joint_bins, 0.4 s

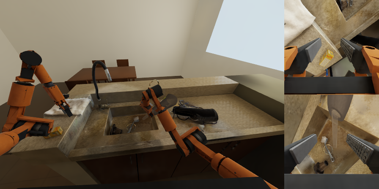R joints 155 -110 -109 -62 -8 103 77, 609 -52 230, 49 -7 -87, -70 -62 -34, 72. L joints -149 -70 108 -96 -58 144 -9, 474 447 378, -7 -9 -99, -55 -83 11, 50. Torso joints 90. Base. Camera 53 0 792, 83 -2 -56, -3 -100 -1

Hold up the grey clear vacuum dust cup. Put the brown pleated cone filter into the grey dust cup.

128 128 128 128 128 128 128 252 135 119 142 131 148 118 113 180 128 128 128 128
